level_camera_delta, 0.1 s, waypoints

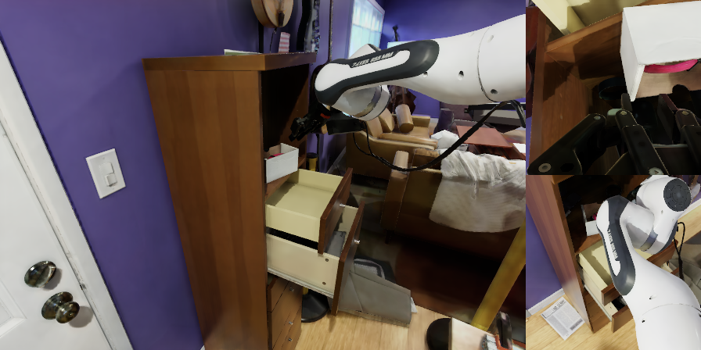R 103 265 822, -50 74 44, -77 -14 -63, 30. Camera 385, -1 44 90, 100 3 0

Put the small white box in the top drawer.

R495508507497500499499
